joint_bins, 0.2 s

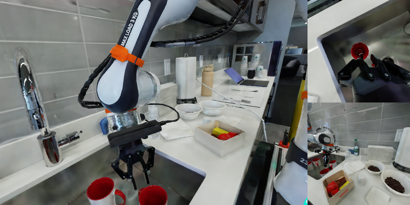R joints 11 24 15 -134 11 139 41, 366 230 -10, -37 7 -93, 40 91 -9, 35. Camera 92 452 354, 65 -70 -31, -74 -67 -4

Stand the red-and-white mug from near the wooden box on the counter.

128 131 129 129 129 131 127 106
